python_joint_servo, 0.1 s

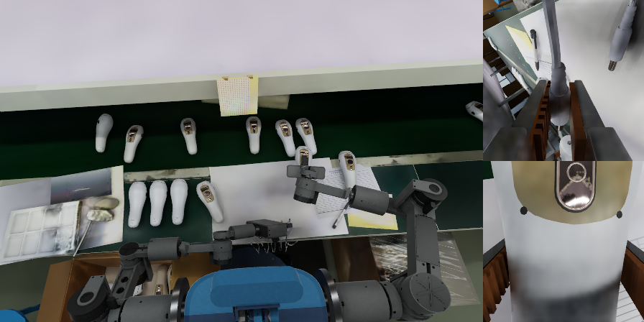R joints -8 69 -90 -125 -87 -101, 488 -251 84, 43 -16 -89, -18 -98 9, 51. L joints 37 89 -92 -33 33 94, 268 -158 75, 18 -84 -51, 36 53 -77, 9. Camera 22 14 1124, 46 -1 -89, -6 -100 -2
right.servo_j([-0.147, 1.198, -1.572, -2.187, -1.522, -1.754])
right.gripper.move(0.051)
left.servo_j([0.645, 1.555, -1.597, -0.578, 0.572, 1.641])
left.gripper.move(0.009)

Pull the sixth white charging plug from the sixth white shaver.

right.servo_j([-0.112, 1.126, -1.448, -2.147, -1.391, -1.958])
right.gripper.move(0.009)
left.gripper.move(0.000)
